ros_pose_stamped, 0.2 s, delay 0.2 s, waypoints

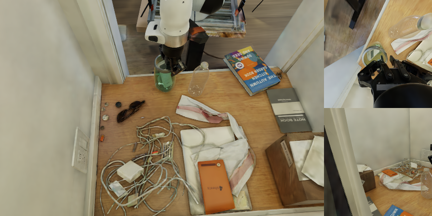R 513 -97 160, 0 -1 -100, 77 64 -1, 31. Camera 1009 -83 815, -45 -5 -89, -10 100 0
pose: {position: {x: 0.5128, y: -0.0971, z: 0.1599}, orientation: {x: 0.424, y: 0.906, z: -0.005, w: 0.002}}
gripper: {position: 0.0306}

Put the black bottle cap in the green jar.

pose: {position: {x: 0.5265, y: -0.1360, z: 0.2199}, orientation: {x: 0.501, y: 0.865, z: -0.013, w: 0.006}}
gripper: {position: 0.0357}
